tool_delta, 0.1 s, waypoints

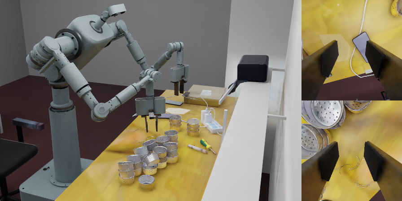R 6 777 1676, 5 100 -4, -100 5 -7, 45. L 186 715 2112, 0 100 -1, -64 -1 -77, 50. Camera 887, 0 34 94, 100 0 0

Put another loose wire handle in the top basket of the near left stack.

R393596559495495471499 L500499500500500500501
